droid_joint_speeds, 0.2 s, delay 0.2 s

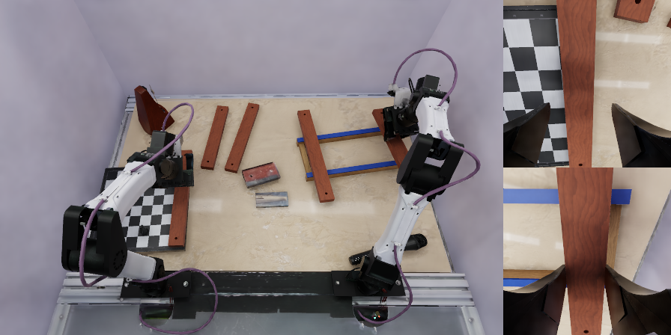R joints -21 129 115 -55 -12 -28, 470 -465 91, 39 7 -92, 15 -99 -1, 46. L joints -9 83 54 -36 -3 -10, 299 262 92, 42 -1 -91, 2 -100 2, 77. Camera -159 -1 963, 51 2 -86, 0 -100 -3

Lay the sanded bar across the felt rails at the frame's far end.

[-0.01, -0.01, -0.02, 0.01, -0.01, 0.00, 0.99, 0.00, 0.00, 0.00, 0.00, 0.00, 0.00, 0.13]
